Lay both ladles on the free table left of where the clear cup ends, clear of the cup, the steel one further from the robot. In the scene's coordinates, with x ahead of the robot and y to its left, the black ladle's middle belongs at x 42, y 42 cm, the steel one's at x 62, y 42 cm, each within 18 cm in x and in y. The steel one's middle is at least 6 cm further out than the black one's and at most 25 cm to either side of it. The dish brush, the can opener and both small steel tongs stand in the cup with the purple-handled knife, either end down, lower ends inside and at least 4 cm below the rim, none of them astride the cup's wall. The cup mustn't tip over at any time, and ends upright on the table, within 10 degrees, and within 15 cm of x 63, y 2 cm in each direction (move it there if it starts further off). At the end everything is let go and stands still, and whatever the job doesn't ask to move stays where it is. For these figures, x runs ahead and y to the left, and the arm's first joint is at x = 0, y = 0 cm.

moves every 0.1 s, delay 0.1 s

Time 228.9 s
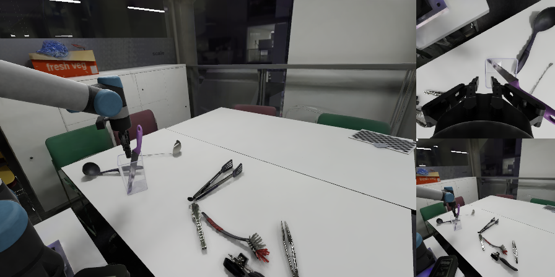C524 R411595432500600500462500593031

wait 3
R500507500
R500514500
R500529500
R500542500500499500500
R500547500
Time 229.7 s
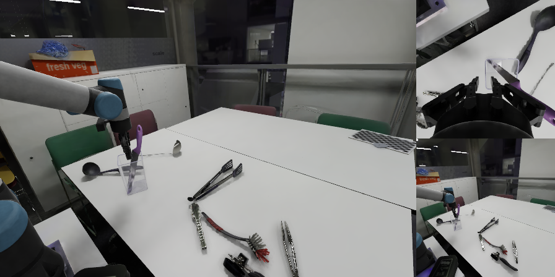C524 R411598432500600500462500593031

R500548500
R500539500
R500529500
R500519500500499500469
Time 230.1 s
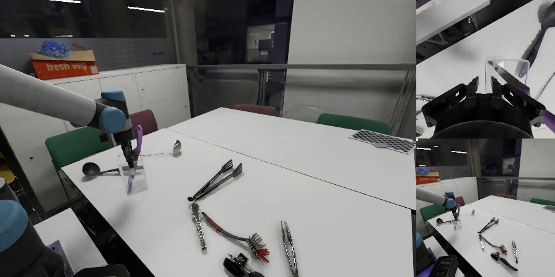C524 R411608432500600500462500592031

R500512500500499500469
R500508500500500500469
R500505500
R500503500500500500479
